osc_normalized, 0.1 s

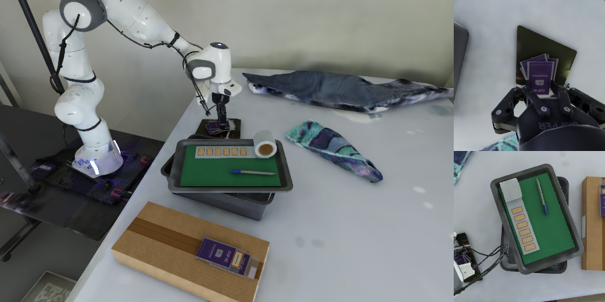R 463 262 54, 0 0 -100, -46 89 0, 56. Camera 805 -671 714, -25 73 -64, 95 32 0

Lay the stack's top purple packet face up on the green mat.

[0.001, 0.000, 0.049, 0.000, 0.000, 0.000, 0.08]
